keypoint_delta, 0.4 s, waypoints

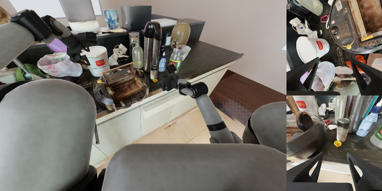R 128 394 515, -54 41 74, 80 -1 60, 68. L -296 225 508, 16 87 46, 20 43 -88, 89. Base. Camera 458, 0 72 70, 100 0 0

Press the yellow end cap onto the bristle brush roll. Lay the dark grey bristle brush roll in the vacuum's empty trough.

R500500500500500500500500500 L500500500500500500500500500 B514513483
